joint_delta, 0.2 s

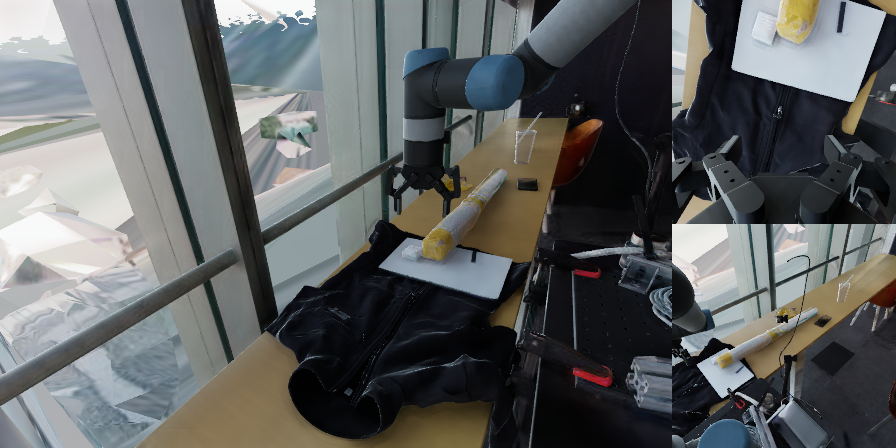R joints -198 -75 120 -135 -90 56, 507 -29 228, 1 -1 -100, -96 -27 0, 85. Camera 265 581 510, 56 -72 -42, -81 -58 -9

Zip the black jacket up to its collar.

R517617515374502606500
